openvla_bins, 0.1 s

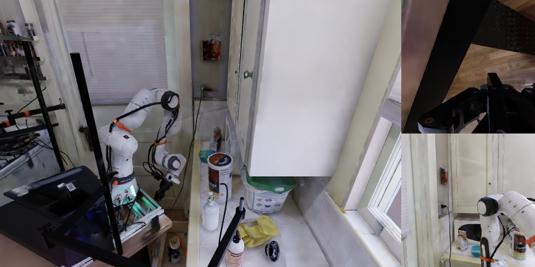R -285 440 1380, -47 83 -30, 9 38 92, 0. Camera 892, 0 -89 -46

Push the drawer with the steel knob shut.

126 140 131 119 110 120 0
